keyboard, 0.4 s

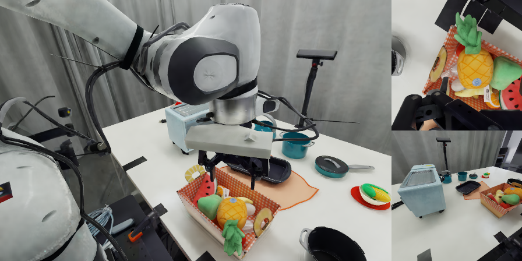R 58 326 332, 0 100 -3, -93 1 36, 88. Camera 561, -4 48 88, 100 8 0

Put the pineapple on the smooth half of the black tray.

> a3 f16 s16 i1 q4 j1
